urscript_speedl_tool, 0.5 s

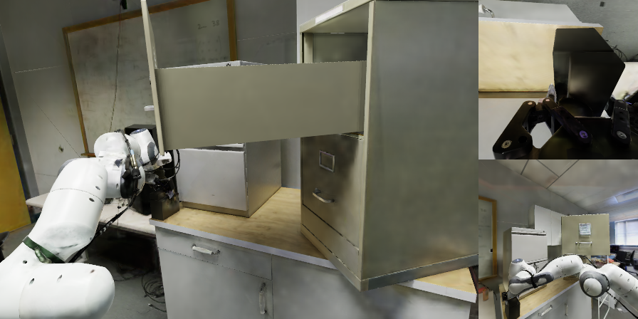R -380 463 1320, 15 93 32, -89 -2 45, 66. Camera 569, -1 23 97, 100 6 0

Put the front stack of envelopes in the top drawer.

speedl(in_tool([-0.055, -0.031, -0.249, 0.03, -0.10, -0.31]), a=5)
rq_move(173)
